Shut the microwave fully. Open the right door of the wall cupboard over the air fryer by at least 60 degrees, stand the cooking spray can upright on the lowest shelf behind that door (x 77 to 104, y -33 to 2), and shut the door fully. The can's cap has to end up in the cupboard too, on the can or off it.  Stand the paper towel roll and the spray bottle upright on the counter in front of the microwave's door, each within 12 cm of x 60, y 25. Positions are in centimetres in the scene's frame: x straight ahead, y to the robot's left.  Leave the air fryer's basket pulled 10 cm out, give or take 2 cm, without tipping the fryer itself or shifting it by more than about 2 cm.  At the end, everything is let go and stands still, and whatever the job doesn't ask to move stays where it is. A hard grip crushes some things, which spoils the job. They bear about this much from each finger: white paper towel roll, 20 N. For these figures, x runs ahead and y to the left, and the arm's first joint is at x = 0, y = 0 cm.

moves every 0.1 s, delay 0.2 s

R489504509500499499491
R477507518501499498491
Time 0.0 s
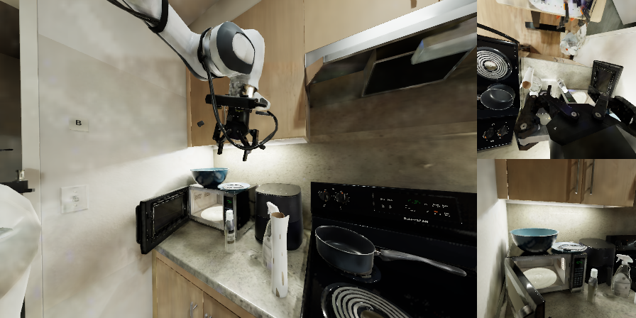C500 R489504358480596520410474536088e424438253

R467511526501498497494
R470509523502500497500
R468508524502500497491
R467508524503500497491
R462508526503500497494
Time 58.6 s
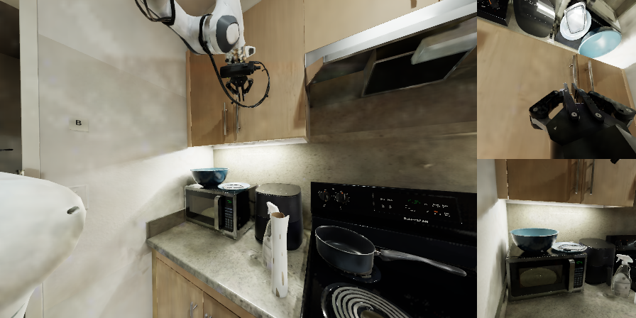C500 R501427422515560579401502516016e434436277

R497537478493494500500
R496537478493494500510
R496539478493494501509
R497544476492493501507
R494535480494494501500
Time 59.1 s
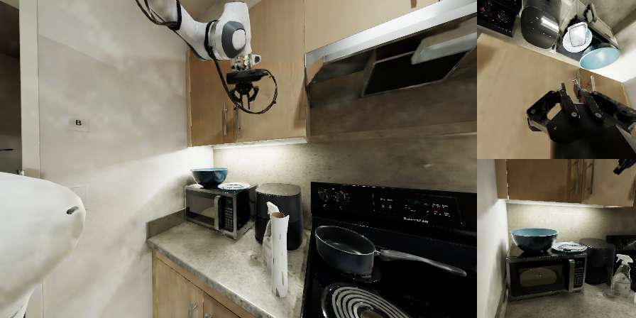C500 R507440417513567573401505513031e435436276

R494536480494494501509
R495538479493493501509
R497544478492493501506
R495534481494494501500
R496535483494494501510
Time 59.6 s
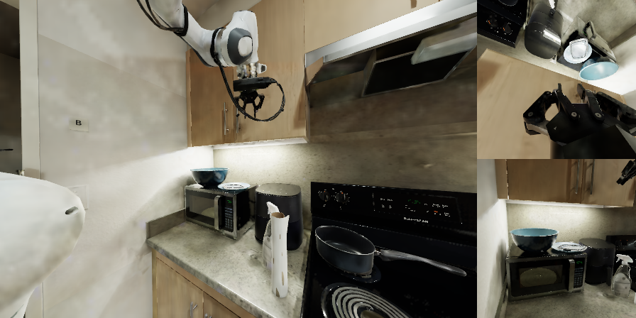C500 R511453412510574567401506508044e436436276

R496538483493493501510
R499545482492493501507
R497536486494494501500
R498537487493494501511
R498540487492494501511
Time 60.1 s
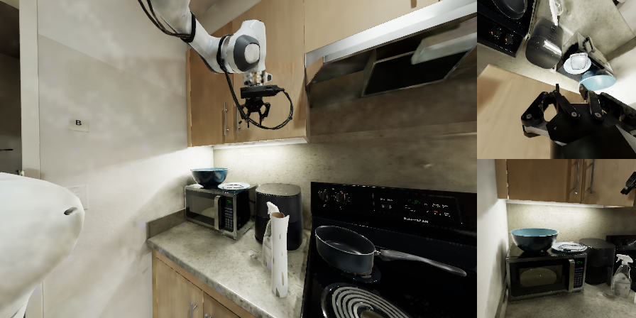C500 R516466407507579560400507503053e437436276

R500545485491493501508
R497536488493495501500
R498537489493495501506
R497540488493494501506
R499546487491493502500
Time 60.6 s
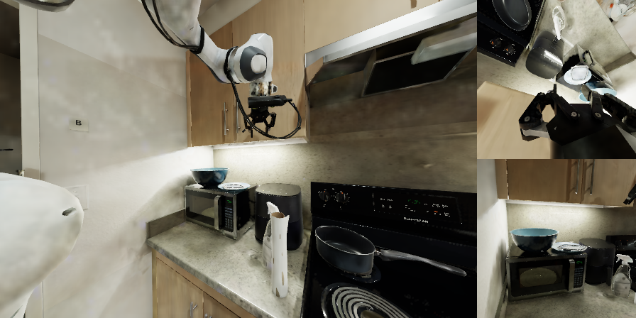C500 R520479403505585553400507498065e438437279

R497536489493494502500
R497538490493495502500
R498540490493495501500
R499546489492494501500
R496536491494495502500
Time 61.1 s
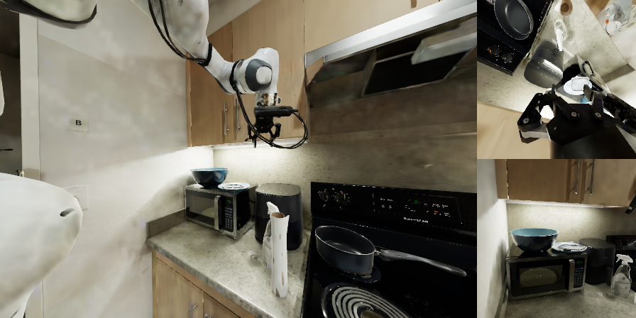C500 R524491400503589545400507493071e439437284

R496538491494495502500
R496541491493495502500
R498546490492494502500
R496537492494495502500
R496539493494495502500
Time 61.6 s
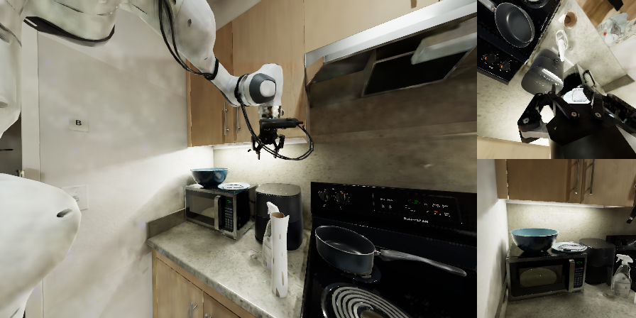C500 R528505398502593537401506489071e440439291

R496541493493495502500
R498546492492494502500
R496536493494495502500
R497538493493495502500
R498539494493495502500
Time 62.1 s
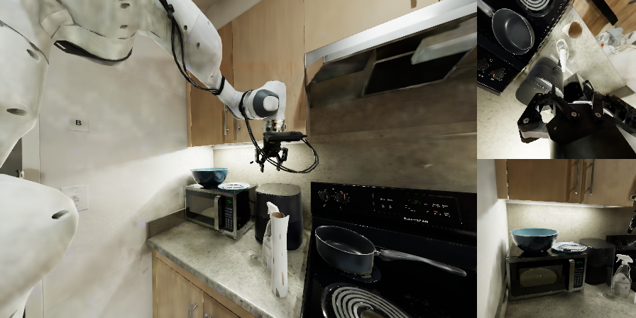C500 R531520396500596528401505484071e441441298

R499541494492495501500
R498533496494496501500
R498530497494496501500
R498525498495496501500
R497522498496496502500
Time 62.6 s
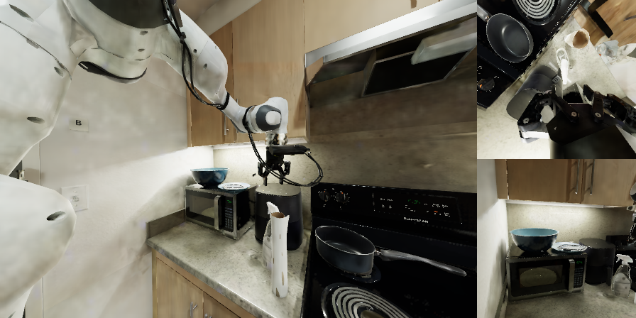C500 R533533393499598518402503480071e443444306

R496520499497497502500
R494517499498497502500
R493514499498498502500
R492512500498498502500
R492511500499498502500
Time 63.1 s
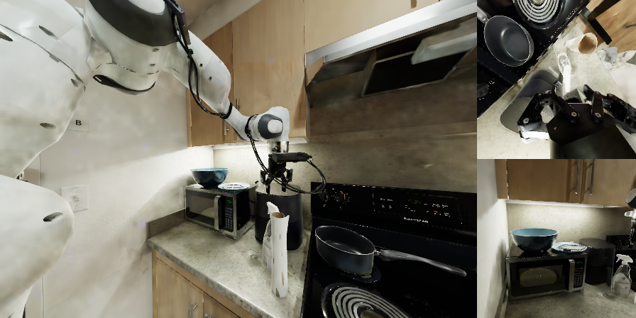C500 R536541392499599513403502477071e445447311

R491511500499498502500
R491511500499498503500
R491508501499498503500
R490505501500498503500
R489503501500498503500
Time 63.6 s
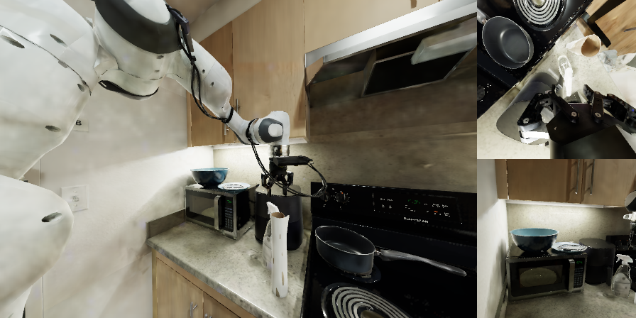C500 R537545392499599510403502476071e445449314

R488501501501498503500
R487501500501498503500
R487501500501499503500
R488500499
R490498498
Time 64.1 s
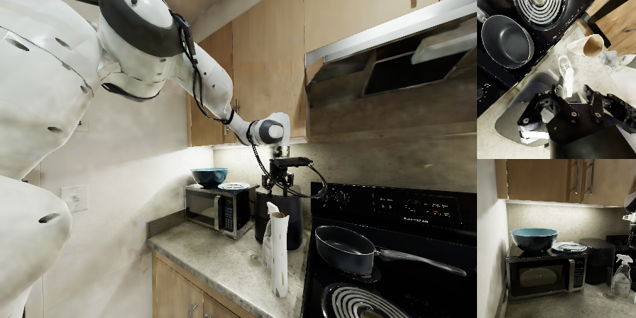C500 R537546392499600510403502475071e446449315

R492497498
R494497497
R495498497
R497500497
R499501498
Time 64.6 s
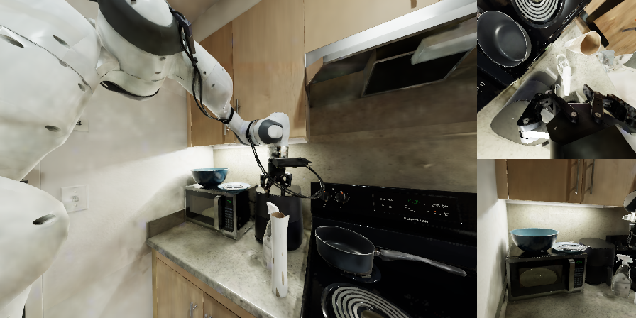C500 R535546393497599511403500474071e446449314

R500502499
R501502500
R502501500
R503500501
R503500501
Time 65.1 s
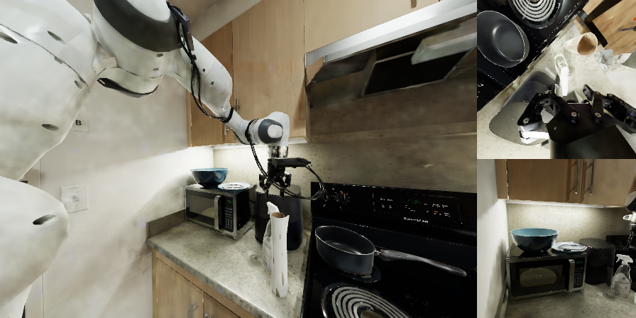C500 R534546392496599511403499475071e446448312

R503500501
R503500501
R503500501
R502501500
hold
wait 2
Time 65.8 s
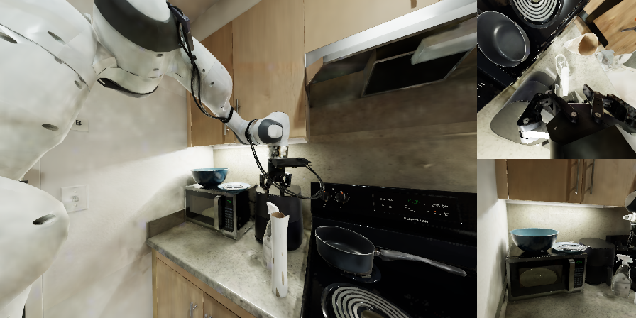C500 R534546392497599511403500474071e446448313

hold
R500516503
R499531505499499500500
R498539506
R499545507
R500547507
R501545507
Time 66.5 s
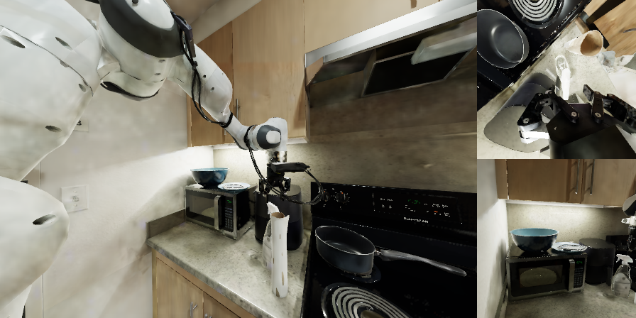C500 R534552393498600509403500474071e446450315

R502542506502498501500
R502531505503498501500
R502522504503498501500
R502511503503498502500
R502505502503498502500
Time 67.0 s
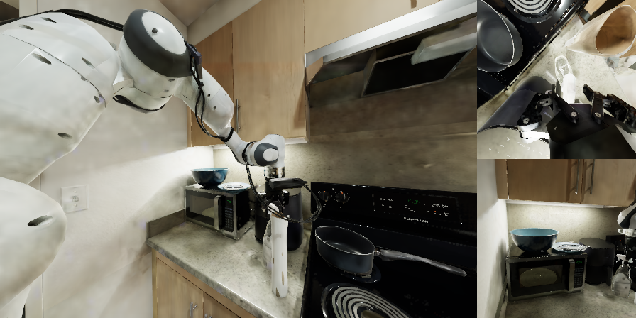C500 R533567394499600508403501475071e447454321

R502502502503498502460
R502501502503498502460
R501501503503498502460
R501501503503498502460
R501501502502498501460
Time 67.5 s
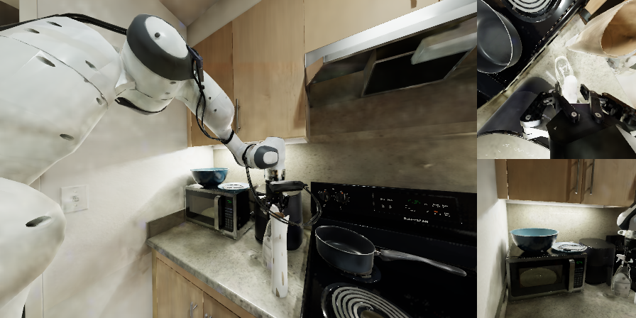C500 R533569394499600508403501475053e448455322

R502501502501499501460
R501501502501499501467
R500501502500500500467
R500501501500500500467
hold
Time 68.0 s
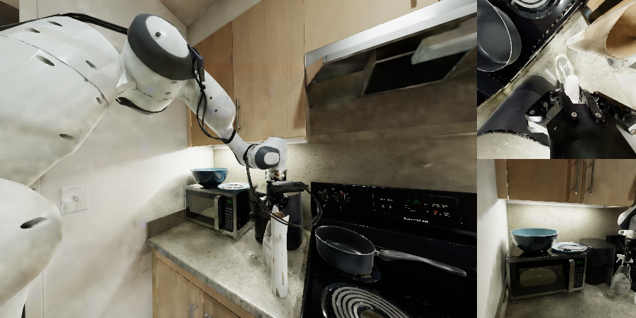C500 R533569395497599511404500473033e448455322

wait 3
R491484504499501500490
R482466506499503500490
R468466510499506500490
R457468510499508500490
R450474507499510500490
R460480499499509500490
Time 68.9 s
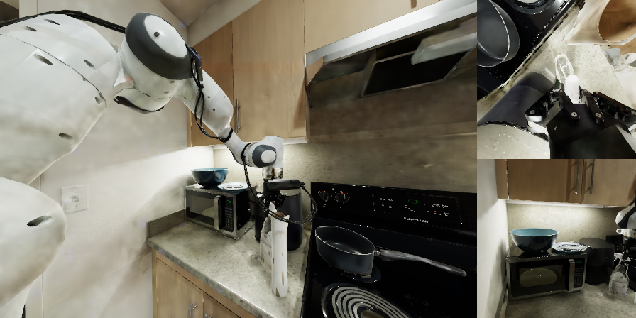C500 R529566399498599511403500475033e447454321

R461484496499509500490
R462486496500510499490
R458486498500511499490
R465485497501509499490
R462485499501509499490
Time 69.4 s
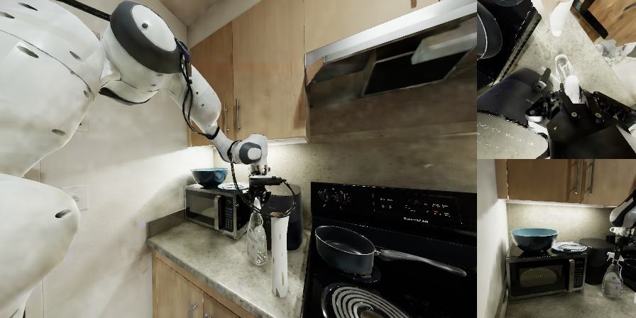C500 R514564404497599510401499484033e441451319

R461485499501510499490
R457485501500511498490
R465485498500509499490
R463485500501509499490
R462485500501509499490
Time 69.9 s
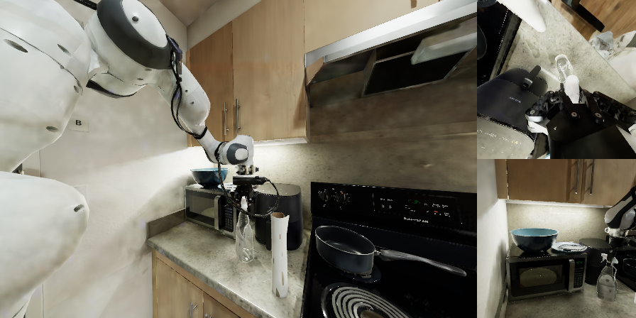C500 R499564409498600510400499493033e436448316

R457486502501510499490
R464486500501508499490
R462486501501509499490
R462486502501510499490
R457486504502511499490
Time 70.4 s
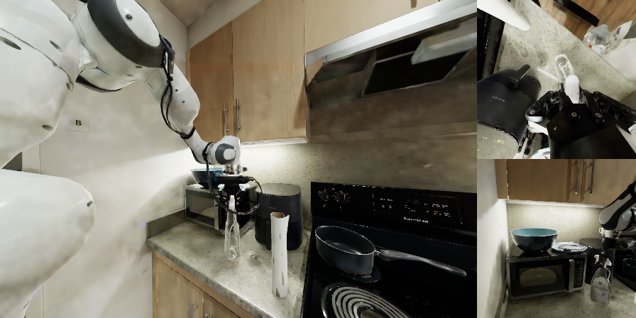C500 R485564413499600509400499502033e432447315

R465486502502509499490
R464487503502509499490
R463487504501510499490
R459487506501511499490
R467487504501509499490
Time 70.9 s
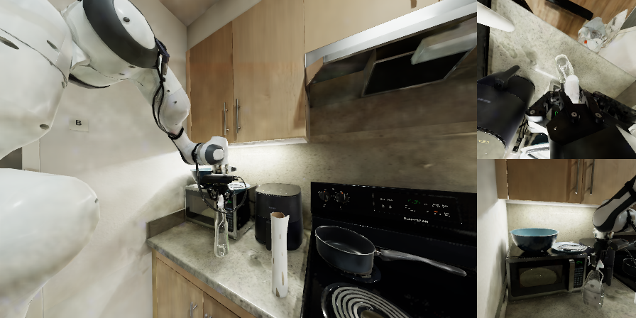C500 R472564417500600510401499512033e428446314

R466486506501509499490
R466486509501511499490
R463486512501512499490
R471486511501510498490
R470487513501510498490
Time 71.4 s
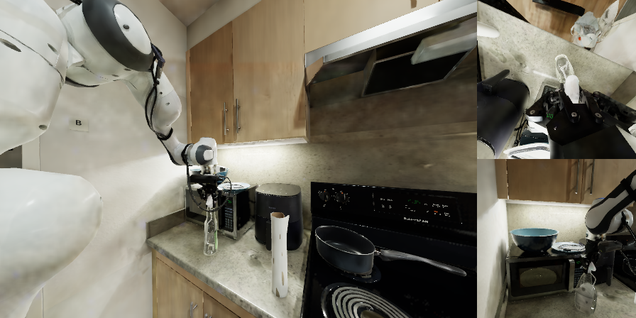C500 R457564421501600509403499522033e424446314

R470488516501512498490
R466490519500513498490
R474491516500511498490
R473491517499511497490
R472491518499512497490
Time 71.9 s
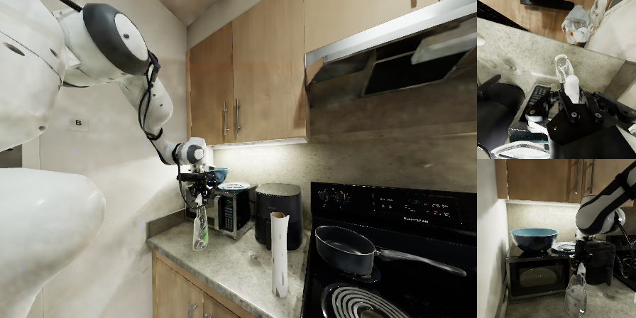C500 R443563427501599511406498534033e420447315

R468490521499514497490
R475490517499511498490
R473490518498512498490
R472490519498513498490
R467490522498514498490
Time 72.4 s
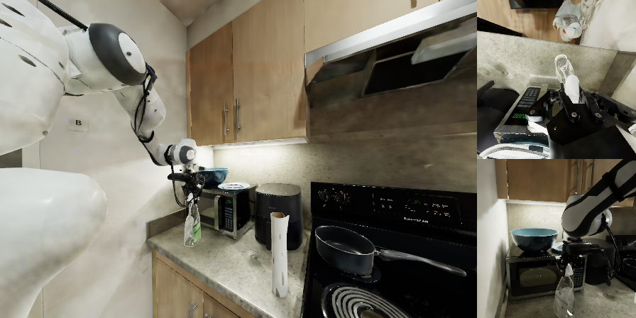C500 R430563434503599511411498545033e415450319

R474490518499511498490
R474492518499512497490
R477493516499512498490
R479493515499512498490
R484493512499510498490
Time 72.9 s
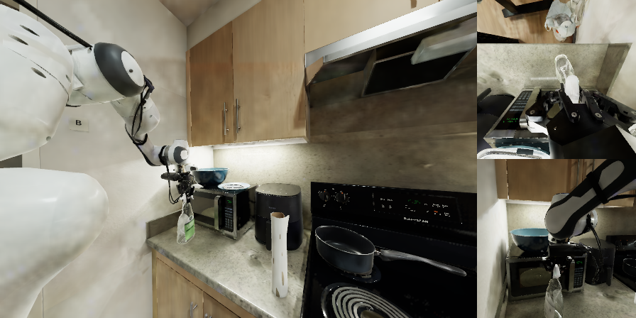C500 R418564441504599510417498556033e411454324

R490497509499507498490
R495500505499505499490
R498502503499504499490
R499501501499504499490
R499500502500504499490
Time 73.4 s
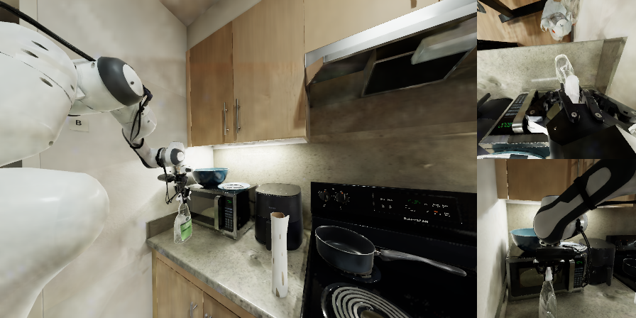C500 R413566445506599509421499561033e407458328

R499497502500503500490
R499496502501503500490
R500499502
R500500502
hold
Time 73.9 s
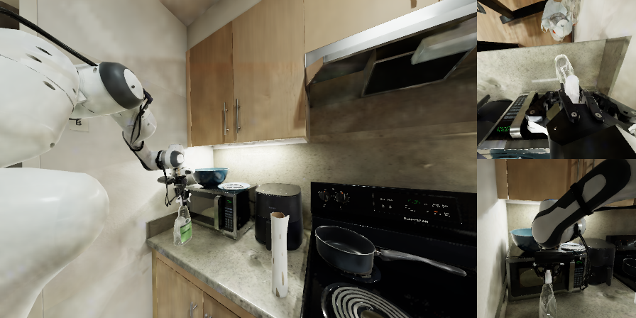C500 R412569445507599508421500562033e406460329

hold
hold
hold
hold
hold
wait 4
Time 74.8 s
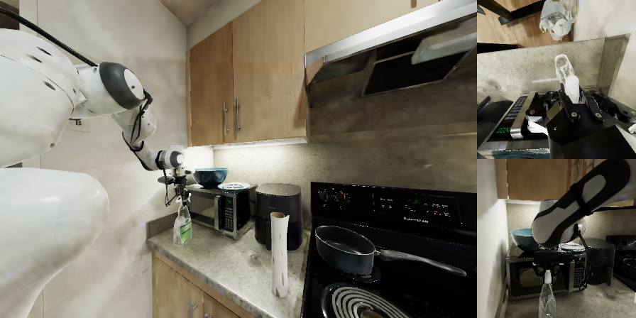C500 R412569445507599508423500564033e406460329

R500500500500500500538
R500499500500500500538
R500499500500500500537
R500499499499500500529
R500498498499500500521
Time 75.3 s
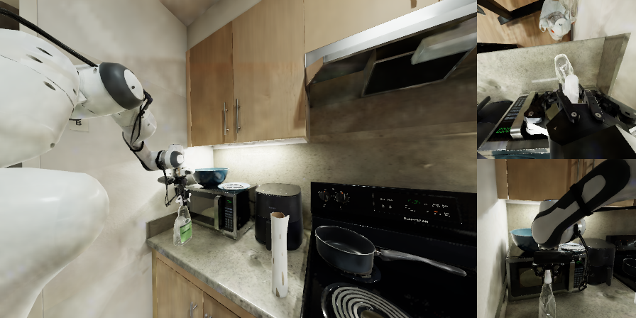C500 R412569446507599509423499564045e406460329

R500498497499500500512
R499476495
R497453493
R505437485
R514428476
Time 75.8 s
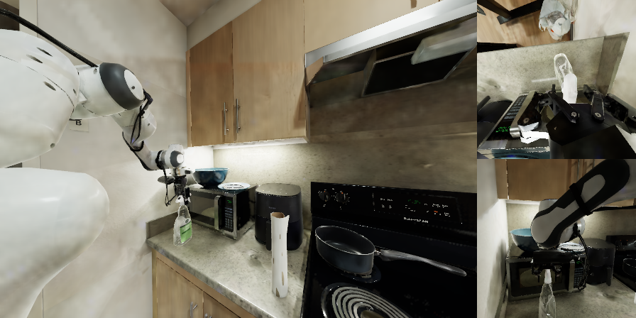C500 R412568447506599509423499564070e407459328

R528445467498505499500
R538466461498510499500
R537486461498512499500
R538497459498512499500
R537500459498511499500
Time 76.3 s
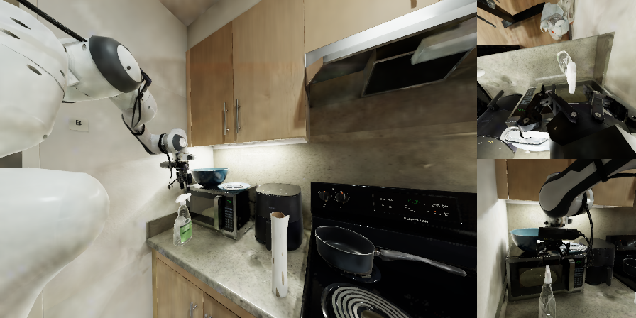C500 R418548443507599510427498568070e411452321

R539499459499511499500
R528497467500508499500
R528496467501508500500
R530496466501508500500
R536496463501509500500
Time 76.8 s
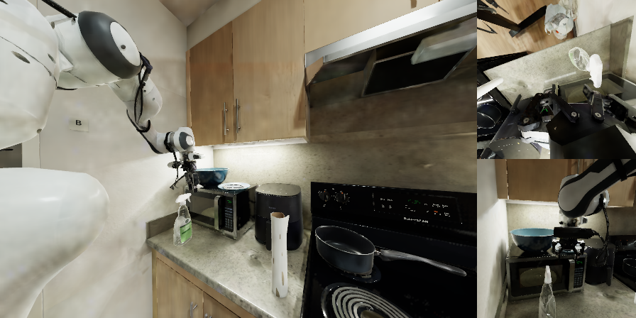C500 R432548433509599506438501578070e416447315

R528497469501507500500
R528497468501507500500
R530497467501508500500
R535497465501510500500
R527497470501507500500
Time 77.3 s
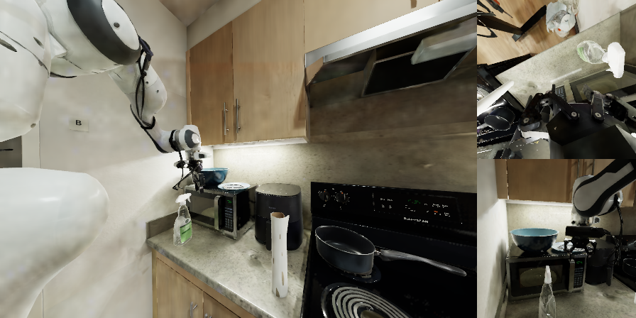C500 R444547425510599505447501585070e420444310

R528497469501507501500
R529497468501508501500
R535498466501509500500
R526498471501507500500
R527498470502507501500
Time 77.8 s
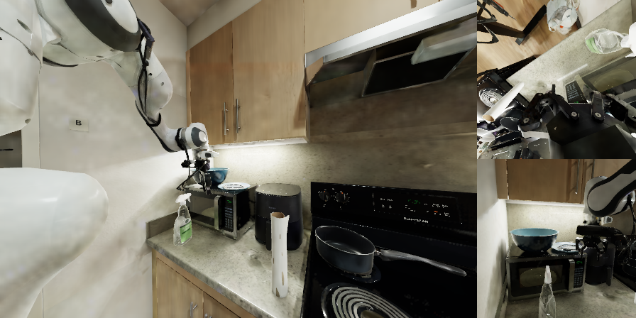C500 R456546417512599503458502591070e424442305

R528498469502508501500
R533498466501509500500
R525498472501507500500
R525498471501507501500
R527499470501508501500
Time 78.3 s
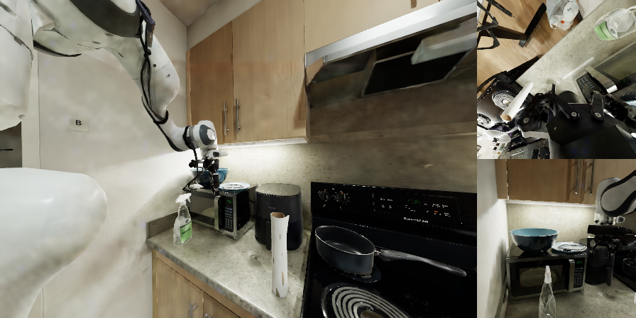C500 R469546409513599502469502595070e428440300

R533499467501509500500
R524499472501506500500
R525499472502507501500
R526499471502508501500
R532499468502509500500
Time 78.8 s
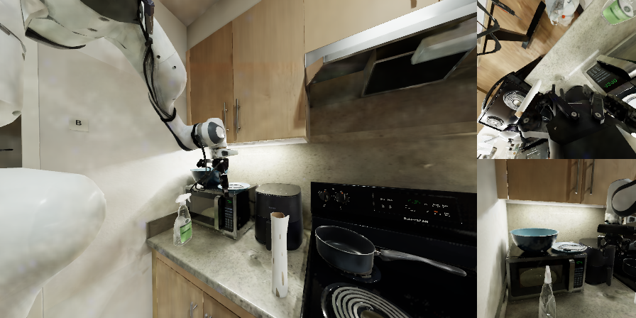C500 R481545401513599501481502598070e432439296

R524499473501506500500
R524499473501507500500
R525499472501508501500
R531500469501509500500
R523500474501506500500
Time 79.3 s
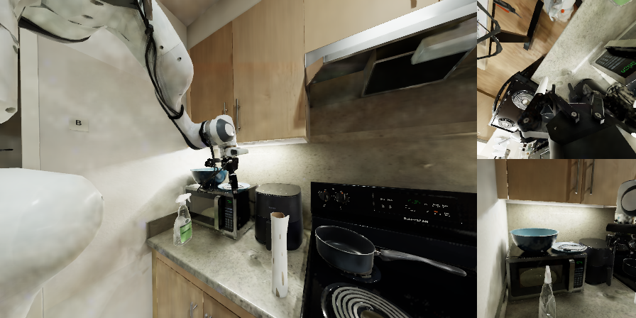C500 R492545393513599500492501600070e435438292

R524500473501507500500
R525499472501508501500
R530499469501509501500
R522500475501506501500
R523499475501507501500
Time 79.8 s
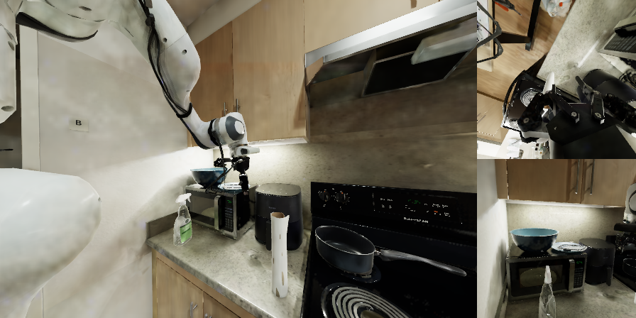C500 R505544385514599498504501600070e437438291

R525499475501507500500
R528499473501508500500
R524499477501507500500
R522498480501506500505
R518498485501505500505
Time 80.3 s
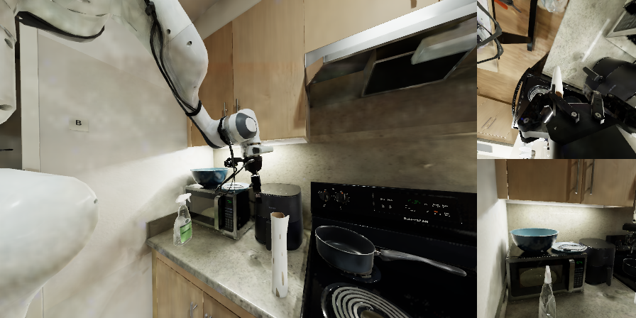C500 R516544376514599497515501599070e438438289

R516499487501505500500
R515500489501504500500
R513501490501504501500
R511501492500503501500
R509501494500503501500
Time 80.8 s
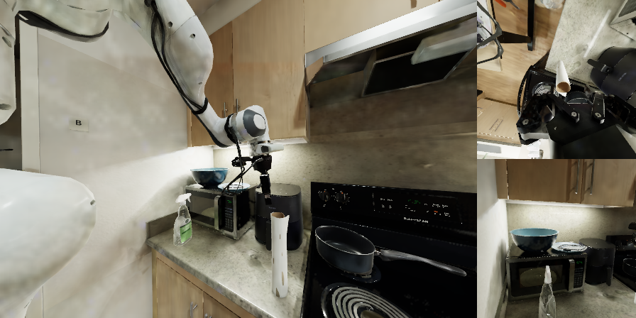C500 R523543371514599497522500598075e439438289

R508502494
R508502494500502501500
R508502493
R506502495
R503502496
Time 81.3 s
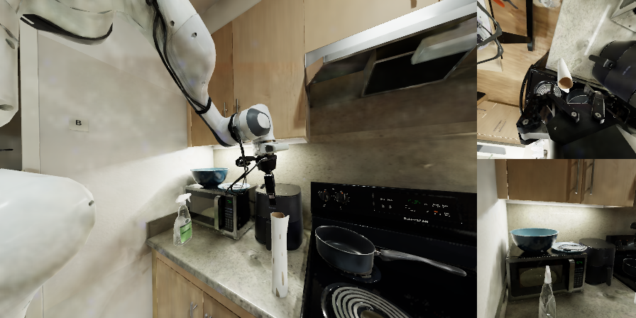C500 R527543368514599497526500597075e440438289

R501502498
R500502498
R500502498
R500502498
R500502498
R500501499
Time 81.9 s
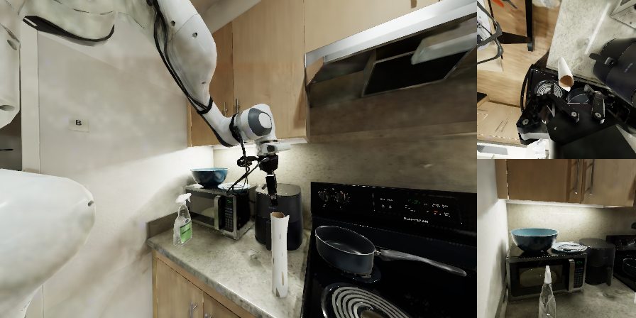C500 R528543368514599496527500596075e440438290

hold
hold
hold
hold
R501515500
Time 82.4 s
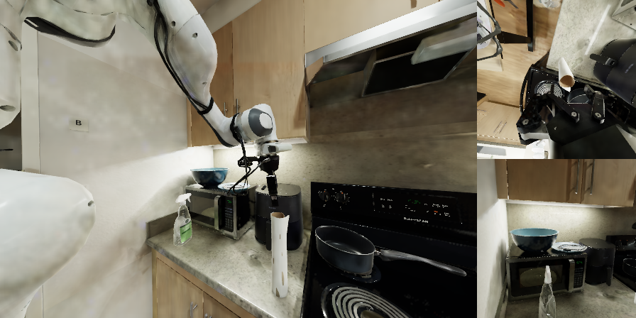C500 R528544367513599497526500596075e440438290

R502530500
R504541499
R506548498
R507548497
R506537497
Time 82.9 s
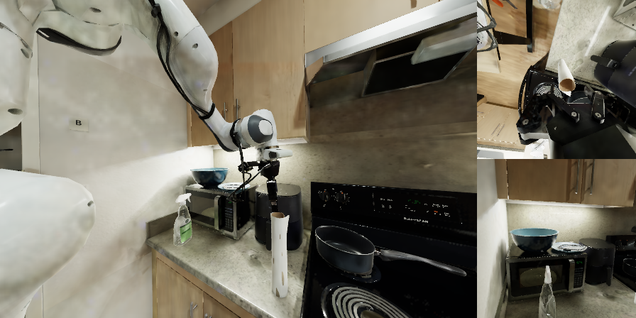C500 R528550368512599497526500597075e439439294

R504527498
R502518500
R500511501
R499506501
R499504500501500500472
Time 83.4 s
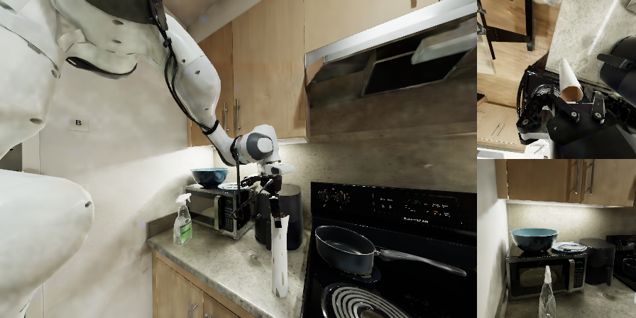C500 R530561367513599495526501596075e439442304

R498503501501500500472
R498502501501500500475
R498502501501500500484
R498502500501500500494
R497503499
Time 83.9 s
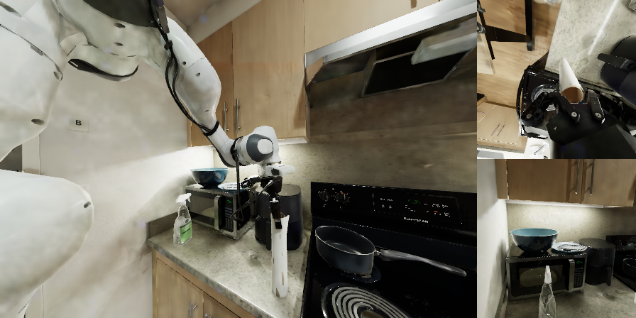C500 R530562367513599495526501596050e439443305

R496502498
R496502498
R497501498
R498500498
R498500499
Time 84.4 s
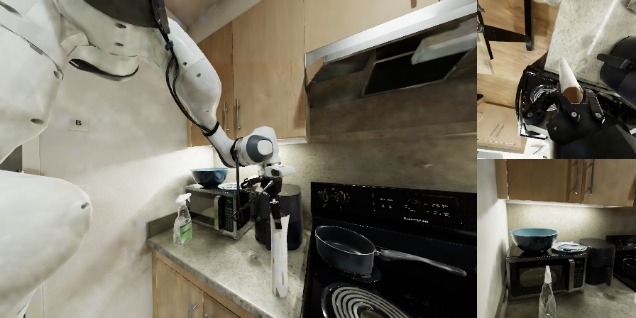C500 R530563367513599496526501597047e439443305

hold
R499490499
R499482500
R500473500
R500466499
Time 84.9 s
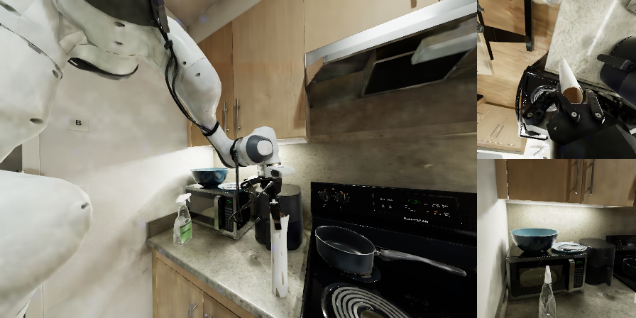C500 R530563367513599496526500597047e439442304

R499471499
R500478500
R501486499
R502491499
R503493499498502499500
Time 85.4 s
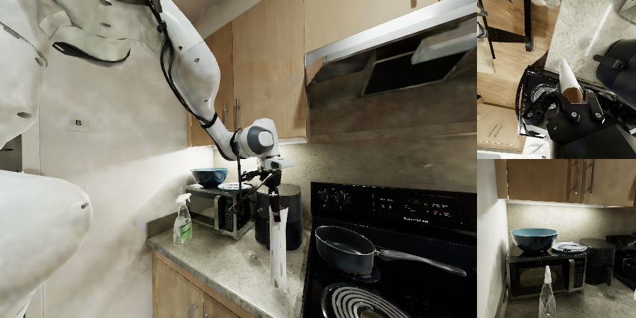C500 R529556367512599498525498597047e440440298

R503493499498502499500
R503493500
R502494500
R502496500
R501498500
